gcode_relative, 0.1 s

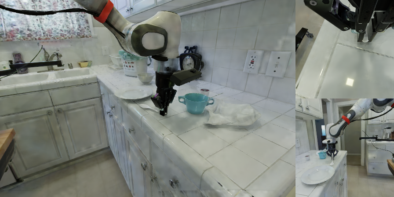R 697 -76 16, -1 4 -100, 96 30 0, 12. Camera 398 -503 286, 44 82 -37, 87 -49 -3

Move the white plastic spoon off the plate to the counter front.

G91 G1 X0.0 Y0.0 Z0.0 A0.0 B0.0 C0.0 S3.2
